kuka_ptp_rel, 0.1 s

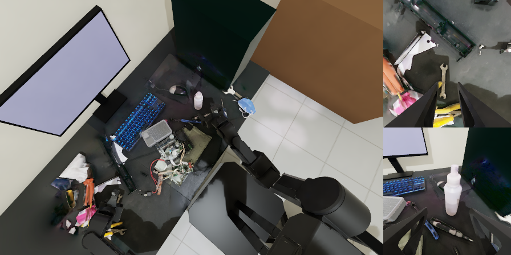R joints -10 4 -7 -98 -1 -8 39, 515 -306 129, 91 -23 -34, -25 -97 0, 84. L joints 52 -32 -29 45 21 -70 -58, 559 338 66, 19 -13 -97, -91 -39 -12, 37. Camera 381 -26 961, 15 -19 -97, -78 -63 0

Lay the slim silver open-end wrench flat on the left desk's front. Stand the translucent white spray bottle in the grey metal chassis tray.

R: PTP_REL {A1 -0.18, A2 0.04, A3 -0.22, A4 0.27, A5 -0.07, A6 0.08, A7 -0.09}
R: GRIP(84.7)
L: PTP_REL {A1 2.03, A2 0.74, A3 -2.31, A4 -3.01, A5 -2.44, A6 -0.91, A7 2.86}
